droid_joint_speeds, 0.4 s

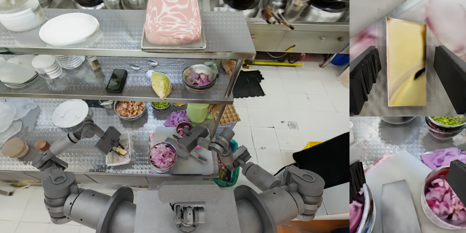R joints 144 -96 -118 -109 13 109 12, 407 4 225, 59 56 -58, 68 -73 0, 70. L joints 38 31 -37 -109 -93 89 53, 378 401 26, -20 -43 -88, -91 42 1, 46. Camera -102 37 1184, 55 -1 -84, -1 -100 0

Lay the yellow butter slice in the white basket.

[0.00, 0.00, 0.00, 0.00, 0.00, 0.00, 0.00, 0.27, -0.04, 0.00, -0.02, -0.01, -0.03, 0.04, -0.03, 0.52]
